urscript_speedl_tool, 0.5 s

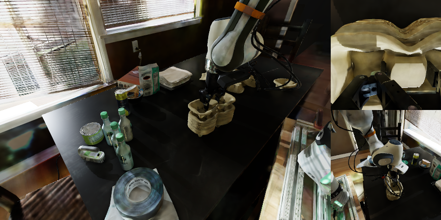R 193 420 607, 1 100 0, -86 1 -52, 58. Camera 540, -2 58 81, 100 4 0

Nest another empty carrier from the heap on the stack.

speedl(in_tool([0.001, 0.000, 0.030, 0.00, 0.00, 0.00]), a=5)
rq_move(203)
